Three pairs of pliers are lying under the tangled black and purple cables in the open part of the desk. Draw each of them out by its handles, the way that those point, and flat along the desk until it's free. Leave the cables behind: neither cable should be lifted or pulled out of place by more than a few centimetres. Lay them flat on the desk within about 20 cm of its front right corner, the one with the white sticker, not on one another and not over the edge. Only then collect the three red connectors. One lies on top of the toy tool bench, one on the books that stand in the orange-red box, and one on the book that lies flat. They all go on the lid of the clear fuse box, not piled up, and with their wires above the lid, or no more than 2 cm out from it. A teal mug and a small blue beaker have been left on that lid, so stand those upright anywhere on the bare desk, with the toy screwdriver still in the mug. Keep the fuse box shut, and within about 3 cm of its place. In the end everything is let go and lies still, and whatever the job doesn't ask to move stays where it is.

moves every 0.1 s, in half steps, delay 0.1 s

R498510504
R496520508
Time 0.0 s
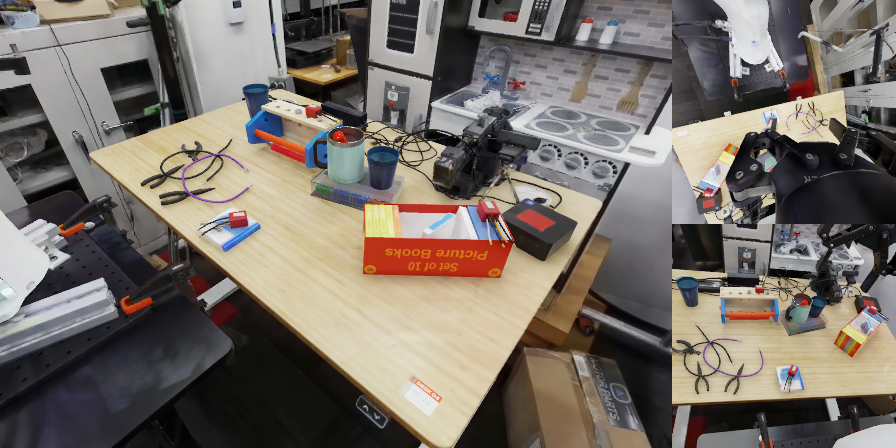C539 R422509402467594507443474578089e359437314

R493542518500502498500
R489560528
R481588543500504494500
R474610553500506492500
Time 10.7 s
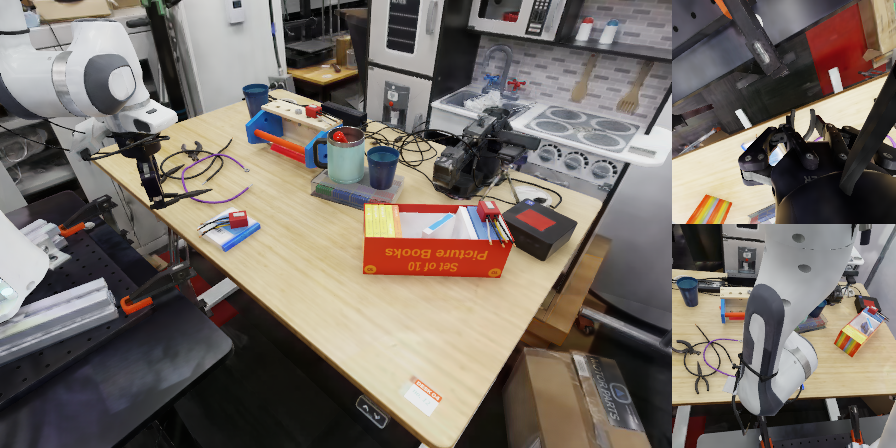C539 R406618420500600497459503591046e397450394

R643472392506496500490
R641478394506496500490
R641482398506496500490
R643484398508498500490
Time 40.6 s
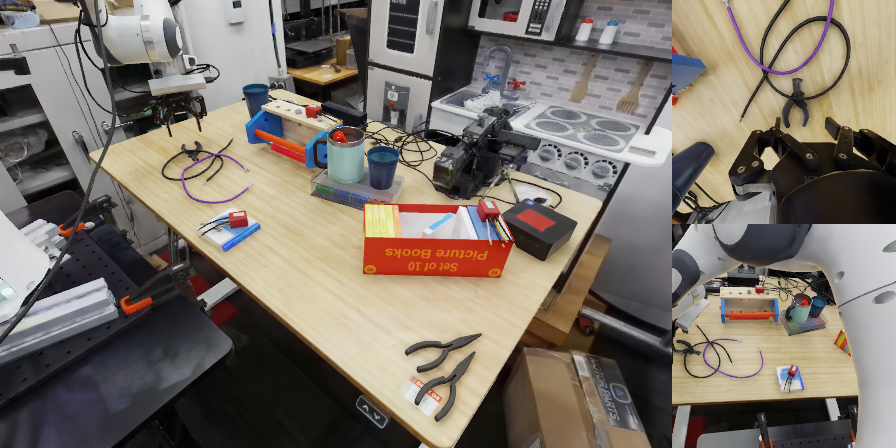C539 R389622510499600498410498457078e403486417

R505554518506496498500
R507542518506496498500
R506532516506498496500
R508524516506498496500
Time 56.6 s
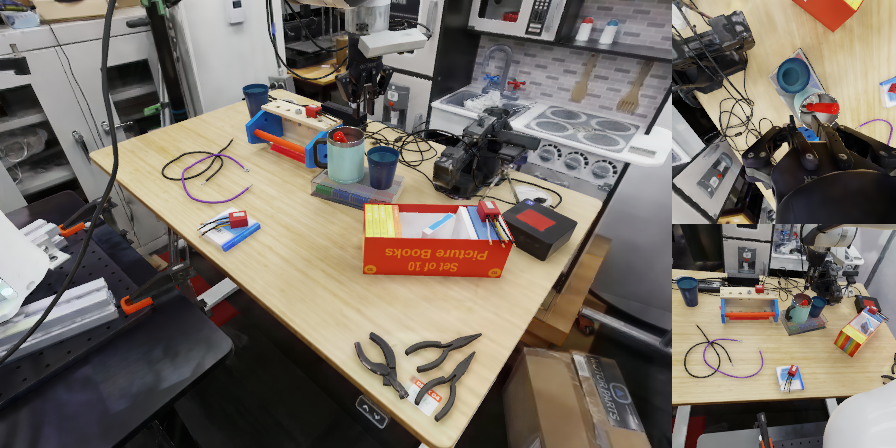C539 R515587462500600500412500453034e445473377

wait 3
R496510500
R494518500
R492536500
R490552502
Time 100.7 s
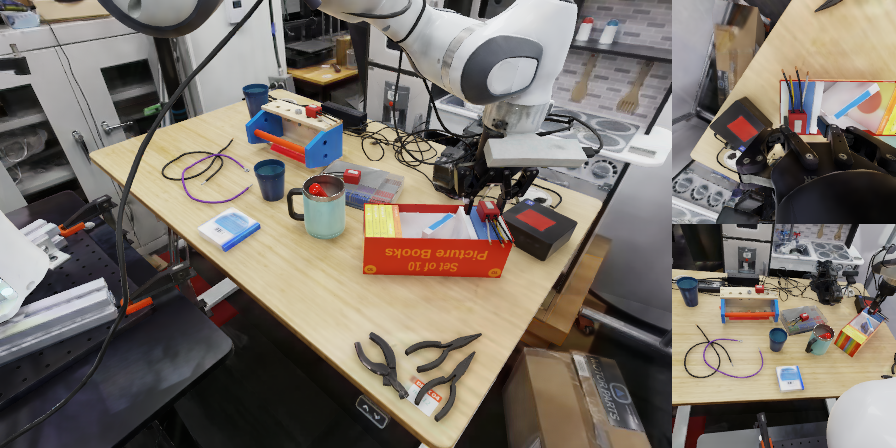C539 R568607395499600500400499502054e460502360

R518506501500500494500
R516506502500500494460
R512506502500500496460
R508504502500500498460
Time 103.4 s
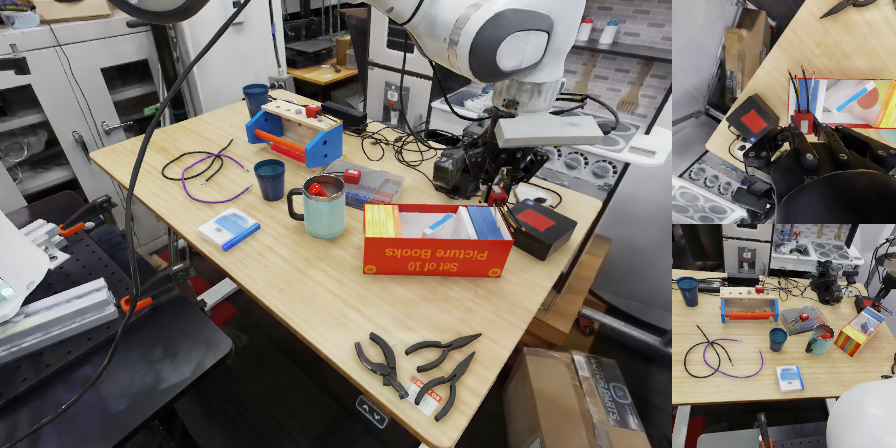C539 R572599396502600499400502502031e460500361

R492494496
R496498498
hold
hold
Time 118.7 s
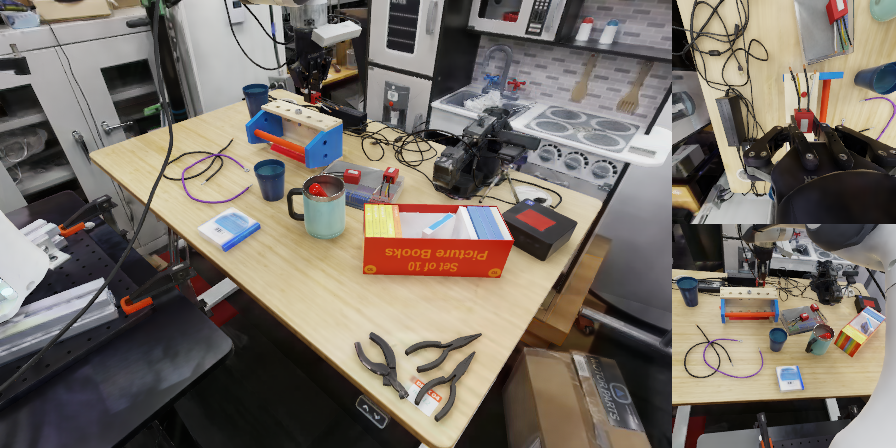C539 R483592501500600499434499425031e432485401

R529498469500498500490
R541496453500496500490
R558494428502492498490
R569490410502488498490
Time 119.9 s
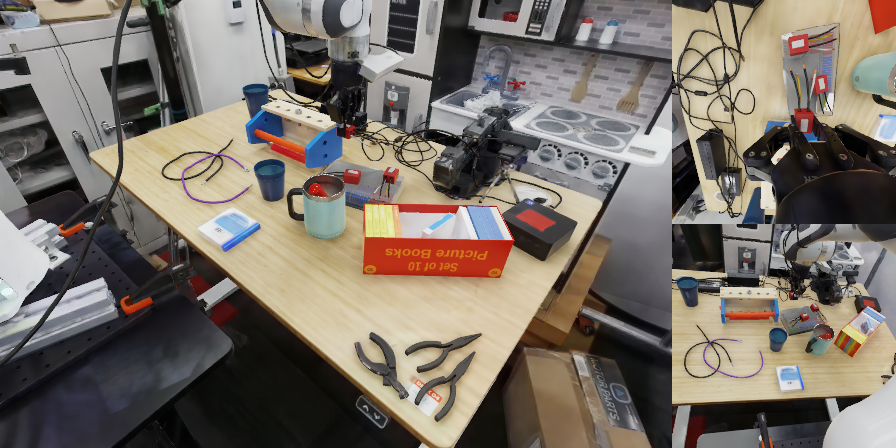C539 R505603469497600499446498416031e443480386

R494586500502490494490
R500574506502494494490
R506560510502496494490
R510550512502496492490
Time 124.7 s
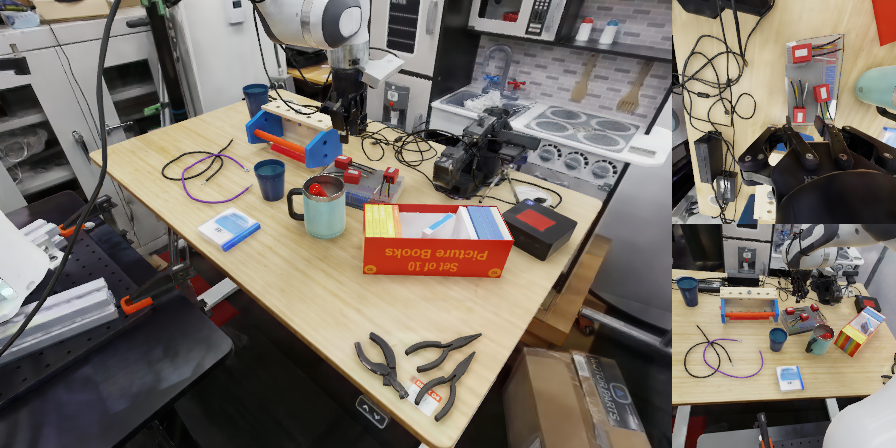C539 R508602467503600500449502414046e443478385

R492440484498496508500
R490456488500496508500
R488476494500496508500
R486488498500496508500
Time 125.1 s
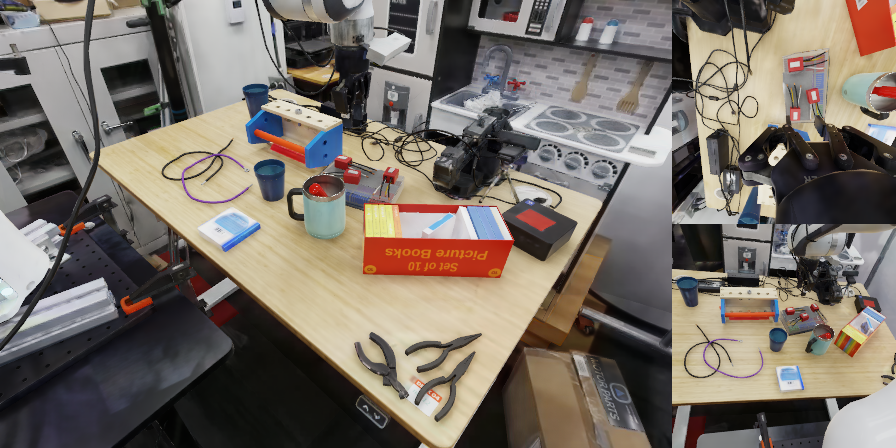C539 R510592464504600499449501414046e441471382

R486494500500496508500
R486498502502496508500
R488496502502496508500
R488496504502496508500
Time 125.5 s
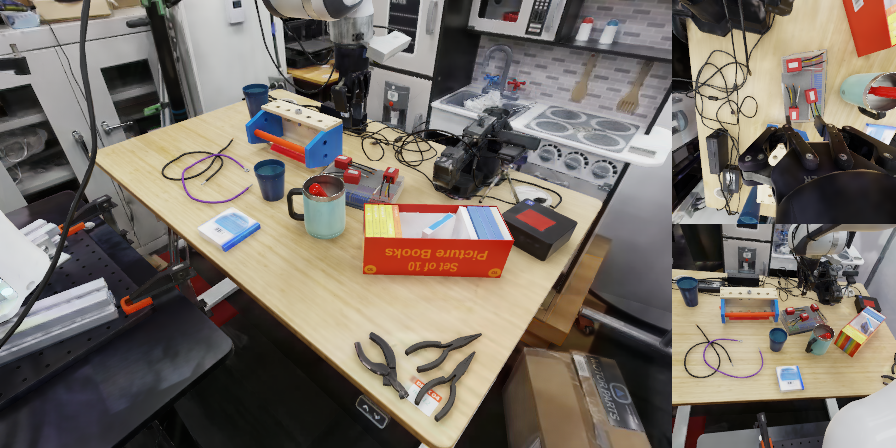C539 R509591464503600499449501414046e441471381

R492494502500496506500
R496496502
R498498504
R502500504
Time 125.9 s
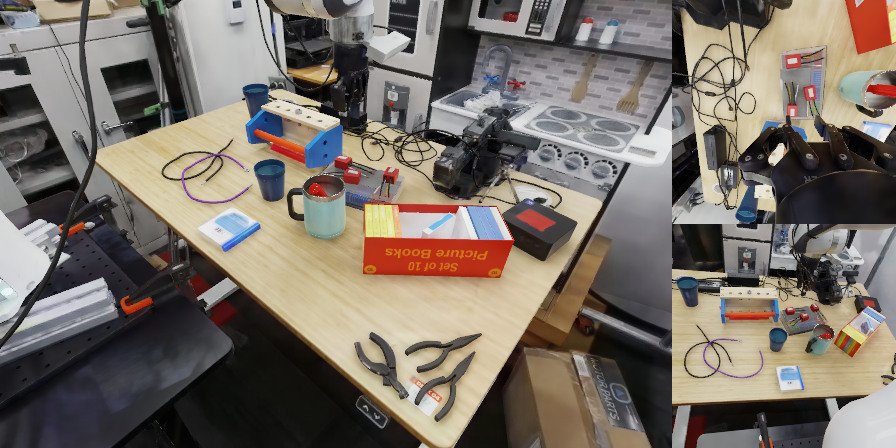C539 R507591464500600500450500413046e441470381

R504500504
R504500502
R504502504
R504502502
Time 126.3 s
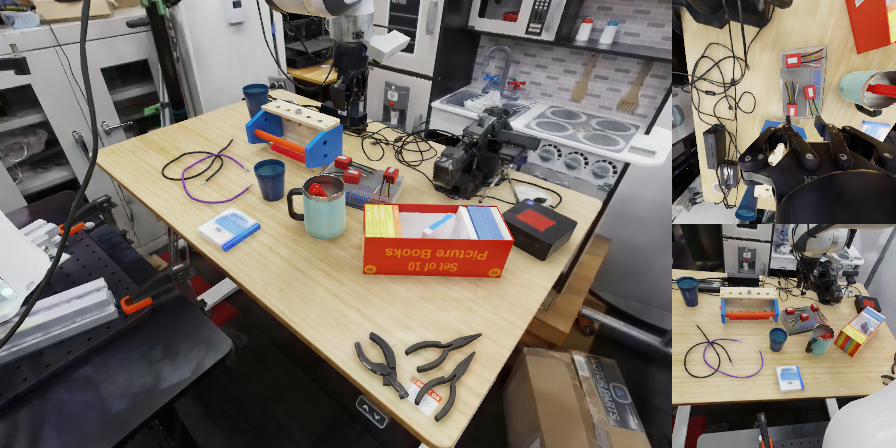C539 R507590464500600499451500413046e441470381

R502504502
R502504502
R502504502
R502504502
R502504502
R502504502
R502504502
R500504502
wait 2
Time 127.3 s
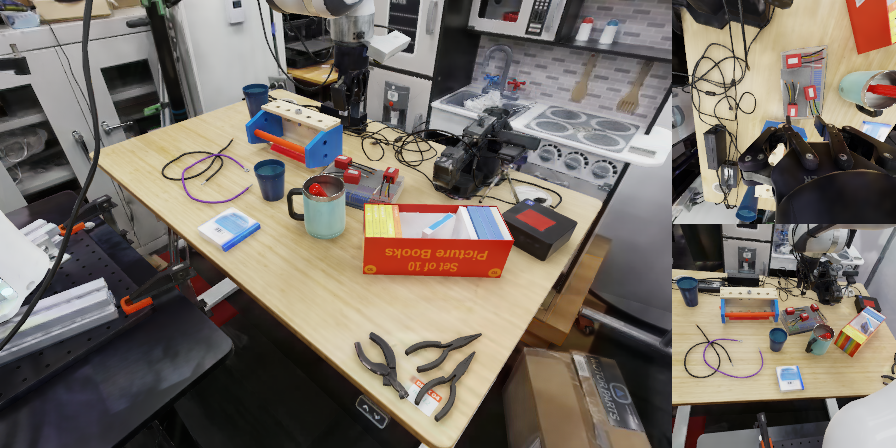C539 R508591464500600499450500413046e441471381

hold
hold
hold
hold
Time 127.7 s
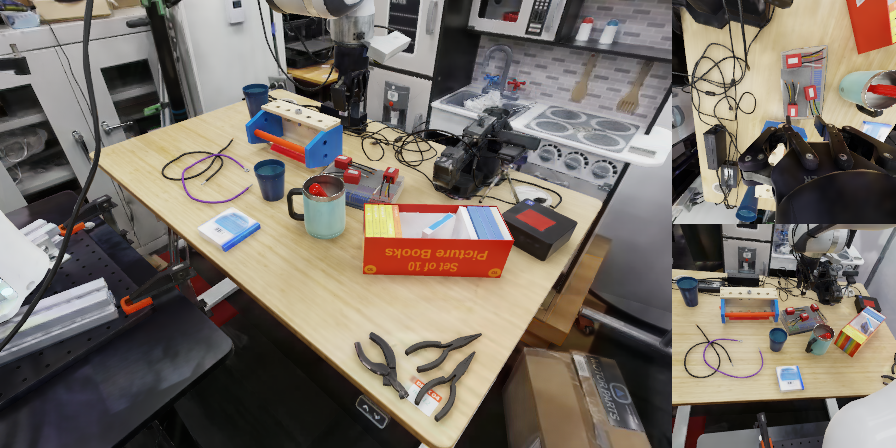C539 R508591464500600500450500413046e441471381

done
